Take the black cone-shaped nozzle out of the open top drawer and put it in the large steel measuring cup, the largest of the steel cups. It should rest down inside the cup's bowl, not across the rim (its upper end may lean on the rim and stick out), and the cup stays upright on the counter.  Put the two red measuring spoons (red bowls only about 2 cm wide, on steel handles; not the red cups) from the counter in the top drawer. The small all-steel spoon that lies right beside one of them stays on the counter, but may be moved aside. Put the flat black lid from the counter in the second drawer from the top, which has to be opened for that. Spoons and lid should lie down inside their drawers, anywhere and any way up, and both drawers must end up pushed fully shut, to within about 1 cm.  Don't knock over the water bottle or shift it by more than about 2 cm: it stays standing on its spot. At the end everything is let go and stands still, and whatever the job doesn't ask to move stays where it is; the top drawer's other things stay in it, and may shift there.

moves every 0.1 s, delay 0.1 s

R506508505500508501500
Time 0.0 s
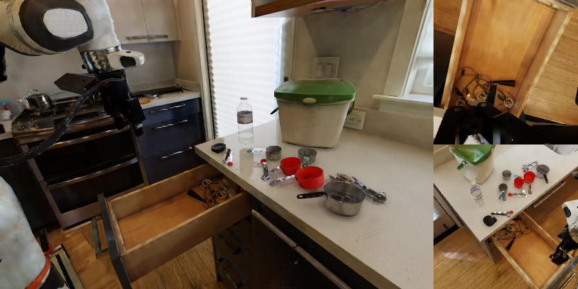C525 R435553389502599511421495561088e373475279

R512515510500515503500
R522527518499527505490
R529536524499535507490
R533542529498540508485
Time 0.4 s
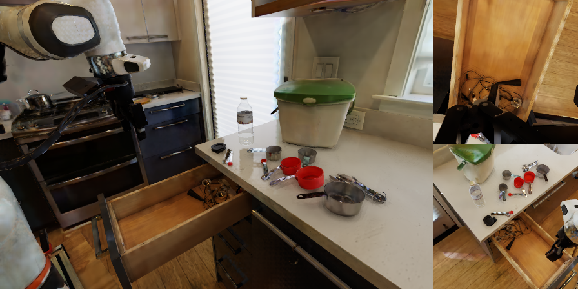C525 R438557391502599511431493572082e374473283

R535545532498542509494
R535544534498543509488
R536542536498543510494
R536541537499544510487
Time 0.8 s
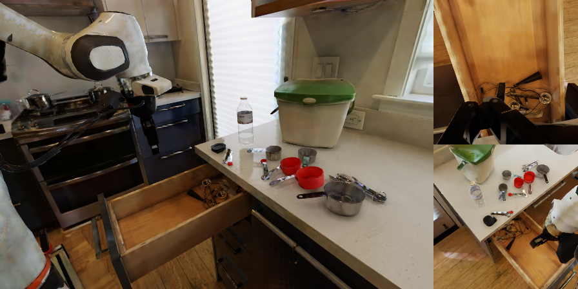C525 R447570398500600510466491594068e381466299

R536541538499544510492
R536542539499544510487
R535542539499544510494
R533544538500544510484
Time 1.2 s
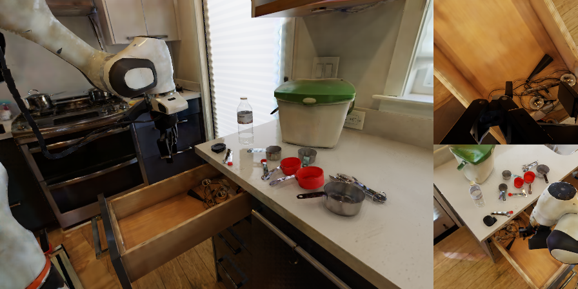C525 R458584407495599509516491598051e396463318

R532545537500544510489
R528550534500540509489
R525554532499537508495
R519559529499525506500
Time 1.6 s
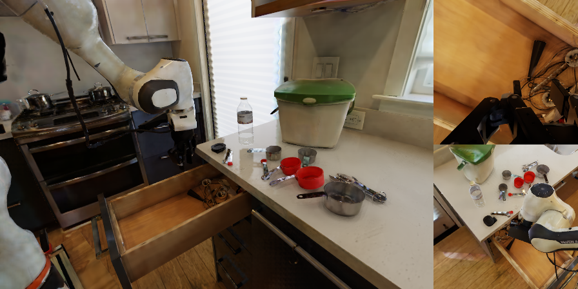C525 R465598415491599512554494584040e412466331

R515562526499514503500
R510554520500507502500
R506545516500504501500
R504527512
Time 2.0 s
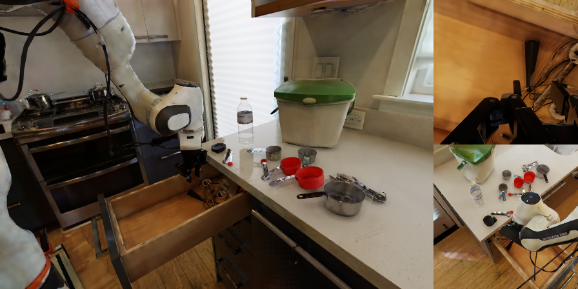C525 R468615420490599513564497577040e424471340

R503512510
R504502508
R504498506
R504497505
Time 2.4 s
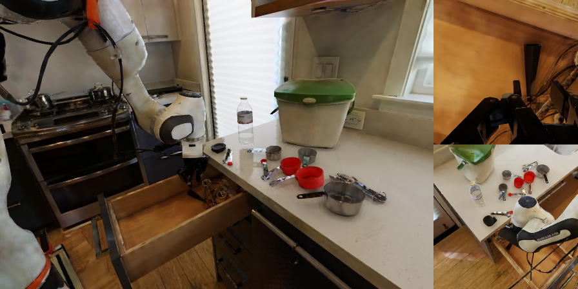C525 R468618422489599513564497577040e428474344

R503498504
R503499503
R502500501
hold
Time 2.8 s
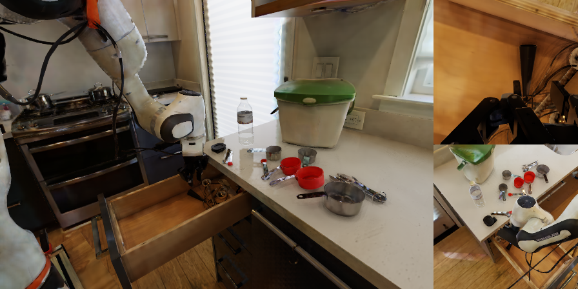C525 R468617423490599513565497576040e428474344

hold
hold
hold
hold
